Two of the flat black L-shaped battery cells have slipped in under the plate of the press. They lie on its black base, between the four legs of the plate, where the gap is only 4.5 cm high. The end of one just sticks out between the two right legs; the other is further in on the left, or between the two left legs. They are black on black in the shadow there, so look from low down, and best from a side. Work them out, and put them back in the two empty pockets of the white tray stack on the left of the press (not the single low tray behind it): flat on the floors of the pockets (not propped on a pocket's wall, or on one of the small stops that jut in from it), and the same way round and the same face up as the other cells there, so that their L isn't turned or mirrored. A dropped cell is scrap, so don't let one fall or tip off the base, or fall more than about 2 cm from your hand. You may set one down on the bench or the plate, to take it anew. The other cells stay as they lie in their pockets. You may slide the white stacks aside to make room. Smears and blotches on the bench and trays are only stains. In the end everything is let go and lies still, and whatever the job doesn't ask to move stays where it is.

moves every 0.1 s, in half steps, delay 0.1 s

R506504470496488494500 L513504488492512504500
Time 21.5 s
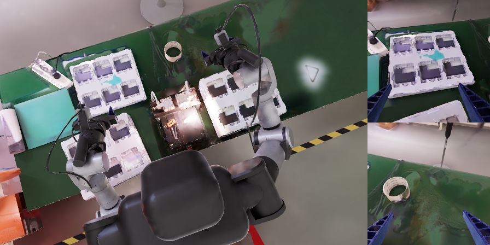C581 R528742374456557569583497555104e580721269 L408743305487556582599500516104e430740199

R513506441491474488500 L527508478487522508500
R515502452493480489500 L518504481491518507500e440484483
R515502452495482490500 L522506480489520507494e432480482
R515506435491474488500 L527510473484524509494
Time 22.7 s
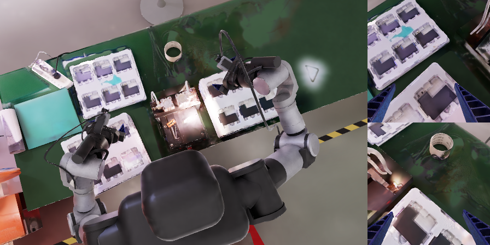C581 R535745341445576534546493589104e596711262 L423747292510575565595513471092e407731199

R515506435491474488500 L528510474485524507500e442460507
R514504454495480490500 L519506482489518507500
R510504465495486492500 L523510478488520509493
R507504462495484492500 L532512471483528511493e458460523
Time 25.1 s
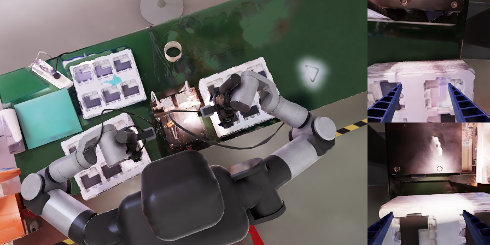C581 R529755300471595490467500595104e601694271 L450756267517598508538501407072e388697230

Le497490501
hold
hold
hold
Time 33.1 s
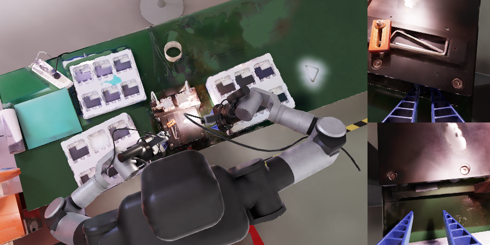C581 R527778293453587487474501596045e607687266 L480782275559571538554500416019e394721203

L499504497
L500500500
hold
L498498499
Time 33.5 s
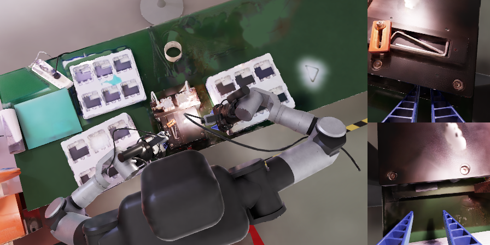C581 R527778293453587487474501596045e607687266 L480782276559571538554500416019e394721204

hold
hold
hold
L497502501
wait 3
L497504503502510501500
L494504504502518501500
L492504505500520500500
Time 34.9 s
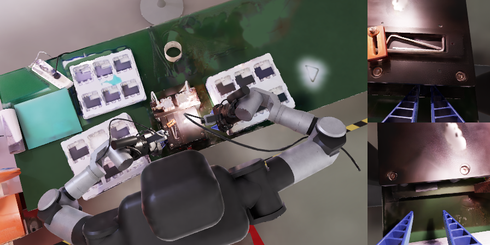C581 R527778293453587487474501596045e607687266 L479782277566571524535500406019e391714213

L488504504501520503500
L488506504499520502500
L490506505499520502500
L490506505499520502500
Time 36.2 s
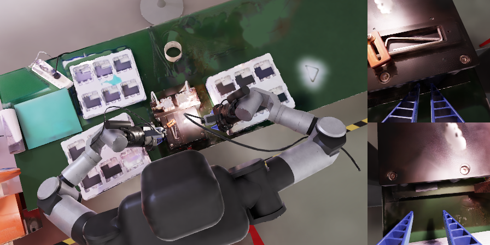C581 R527778293453587487474501596045e607687266 L477782278570571508511501401019e392711222

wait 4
L499494497
L497488497
L488486498499490504507
L482486498497482508507
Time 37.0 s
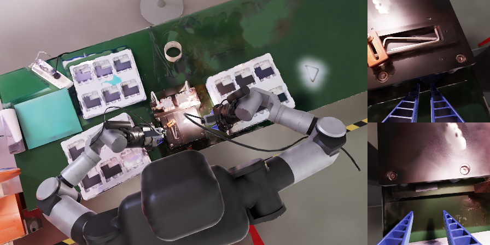C581 R527778293453587487474501596045e607687266 L475780278568573509514500401021e390710221

L481486493499482508514
L484490490499484508511
L489492490500486506506
L496494494499492502500
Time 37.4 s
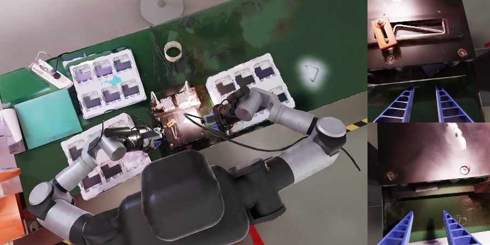C581 R527778293453587487474501596045e607687266 L471779276561577517526500403035e387707218

L497494497499494502511
L492494499499490504511
L489494494498490506506
L489494496498490506500
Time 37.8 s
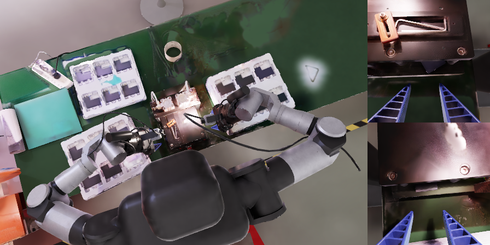C581 R527778293453587487474501596045e607687266 L470778275558579519532499405046e386706217

L492494497501492504500
L496494499
L500496500
hold
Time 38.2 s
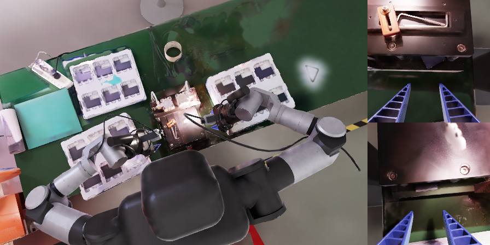C581 R527778293453587487474501596045e607687266 L469778275555581521535500406046e386706216

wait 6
L504502495499500504500
L507502492497502508500
L512500490497504509500
L510502491497504509500
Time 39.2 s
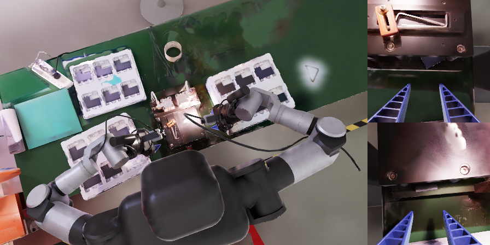C581 R527778293453587487474501596045e607687266 L469778274552583520535500406046e387707218

L512502490497504509500
L510504489497504509500
L513502488497504509500
L510502489496504511500
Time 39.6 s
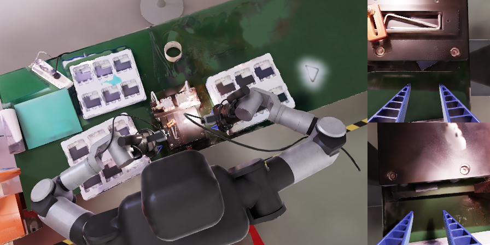C581 R527778293453587487474501596045e607687266 L471779272546587516534500406046e389708222

L512502490498504510500
L510502491498504510500
L511502487497504509500
L510502491497504509500
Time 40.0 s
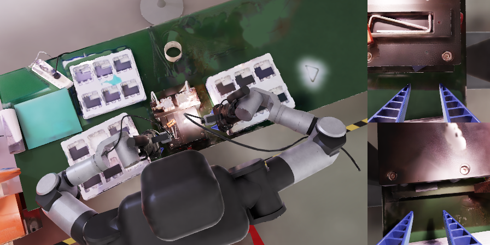C581 R527778293453587487474501596045e607687266 L472779270540591514532500405046e392709226

L510504489497504509500
L510504491498504510500
L508504490497504509500
L508502490497504509500
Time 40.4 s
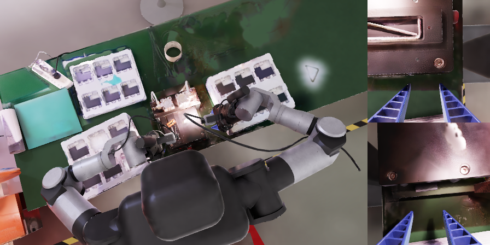C581 R527778293453587487474501596045e607687266 L474780268534593511529500404046e396710231

L507502492496504511500
L510504491496504511500
L510504491498502510500
L508504490498502510500
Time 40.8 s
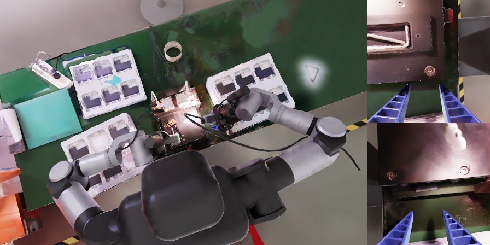C581 R527778293453587487474501596045e607687266 L476781266526596508527500404046e401711236

L508502490497504509500
L507504492497504509500
L507506492496504511500
L505504493497502508500
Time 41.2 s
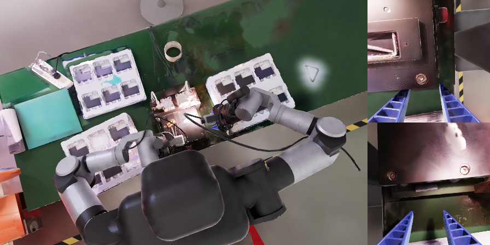C581 R527778293453587487474501596045e607687266 L477781265520598505525500403046e405712240

L503506497
L501510498
L503512499
L501510498
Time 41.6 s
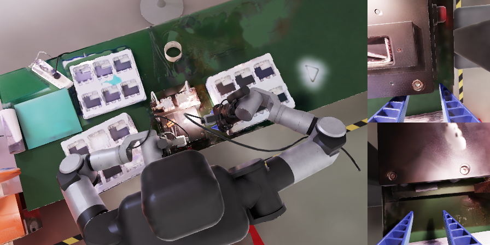C581 R527778293453587487474501596045e607687266 L478783264519598504525500403046e407712241

L501508498
L501508498
L500500500
hold
L500498500
hold
L500498506
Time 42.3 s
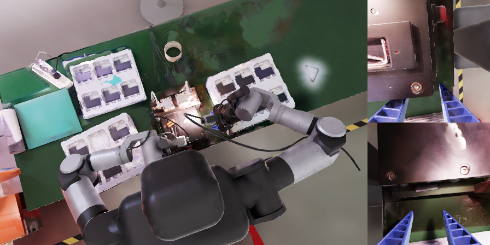C581 R527778293453587487474501596045e607687266 L478783264519598504525499403046e407712241

L500498511501502503500
L498498516
L496500518
L495500519
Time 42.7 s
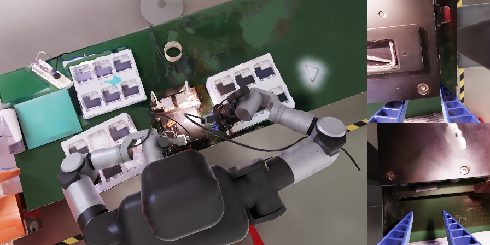C581 R527778293453587487474501596045e607687266 L477783267518598504524500403046e408712242

L495498519
L495498519
L493500519
L493500521
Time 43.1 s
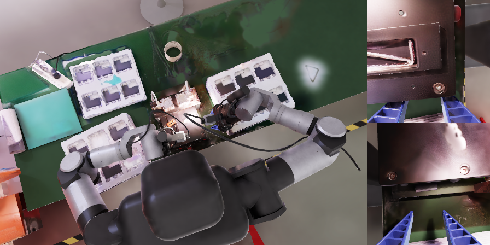C581 R527778293453587487474501596045e607687266 L477783270518598504524500403046e408711243

L493498521
L494498521
L495500519
L495500519
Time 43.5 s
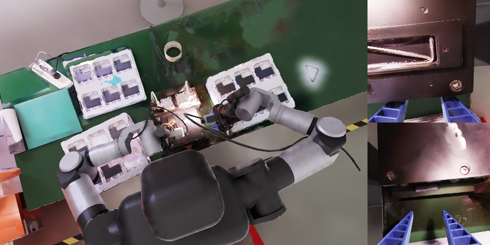C581 R527778293453587487474501596045e607687266 L475783274517598504524500403046e408710243

L495498519
L492494510
L489490502
L488488498505494487500
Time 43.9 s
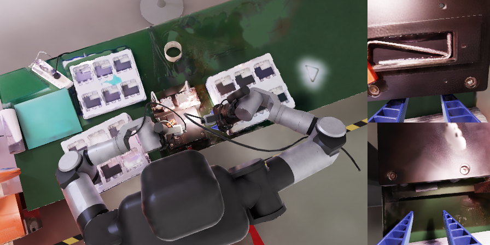C581 R527778293453587487474501596045e607687266 L473782276518598504524500403046e405709241

L490488498509488476500
L491492497511486470500
L496490499513488469500
L495492496511486470500
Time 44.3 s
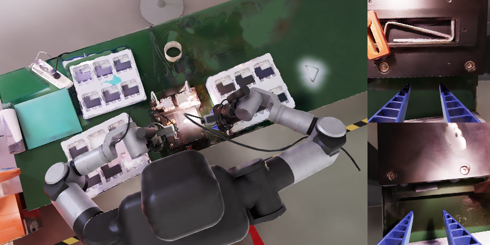C581 R527778293453587487474501596045e607687266 L471780276536592514533502406046e396709230

L495490496511486470500
L494490498512486468500
L494490498512486468500
L495496496506492483500
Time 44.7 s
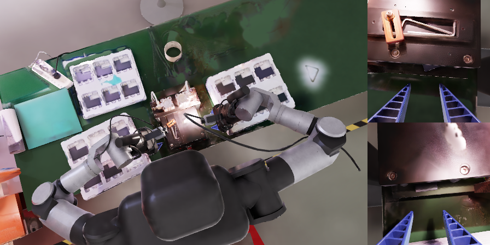C581 R527778293453587487474501596045e607687266 L470778276554580527543501410046e388709217

L499500496
L504496501e504508495
hold
hold
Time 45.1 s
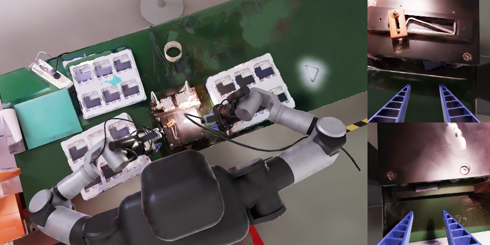C581 R527778293453587487474501596045e607687266 L470778276555579528544501410046e387710212

hold
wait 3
L506502500501500498500
L511504500502502494500
L510504502502502494500
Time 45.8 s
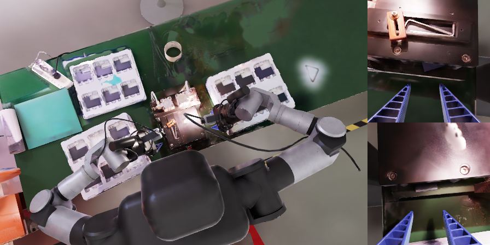C581 R527778293453587487474501596045e607687266 L472778276557577528543501410046e387711212

L508506501501502496500
L513506500
L511506500499502496500
L511506500500502494500
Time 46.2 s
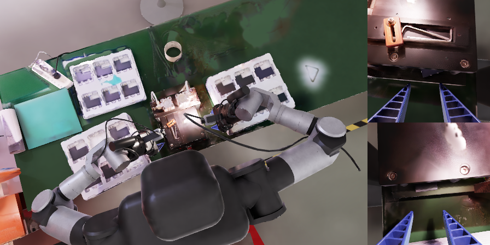C581 R527778293453587487474501596045e607687266 L474778276560575527542500409046e388712212

L510508502501502496500
L511506498501502496500
L511504500501502496500
L511506500501502496500
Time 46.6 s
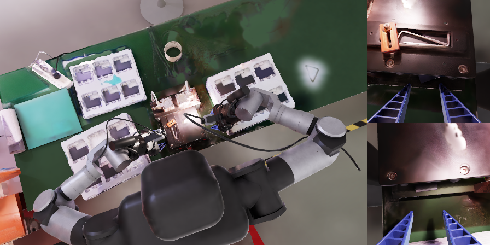C581 R527778293453587487474501596045e607687266 L476779277562573528540500409046e389713211

L511506500501502496500
L511506500501502496505
L513506500502504494505
L511506500502502494500
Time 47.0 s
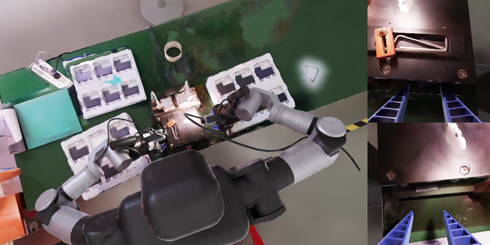C581 R527778293453587487474501596045e607687266 L479780277566570527538500408050e390714211

L508510501
L508510501501502498500
L508510501
L506510502
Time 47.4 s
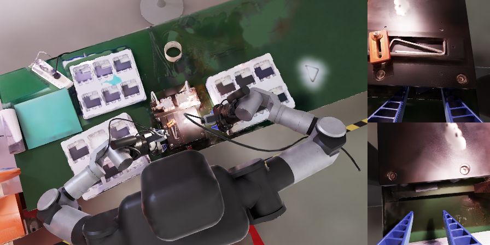C581 R527778293453587487474501596045e607687266 L480781277567569528538500407050e391715212

L504508499
L500500500
L500500500
L499500502
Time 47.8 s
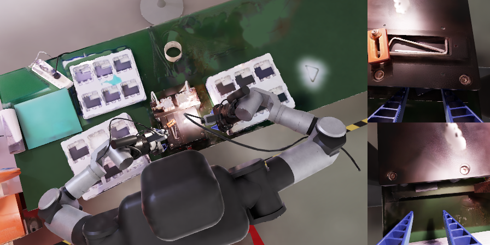C581 R527778293453587487474501596045e607687266 L480782277567569528538500407050e391715212

hold
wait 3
L501500498
L502500494
L502502494
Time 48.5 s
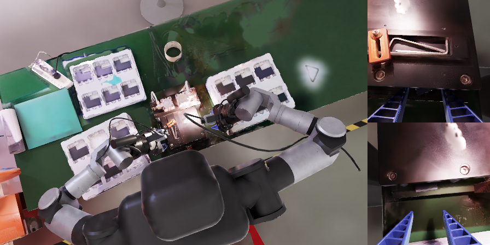C581 R527778293453587487474501596045e607687266 L480782278567569528538501407050e391715212

L501504496
L501506496
L501506496
L501506496
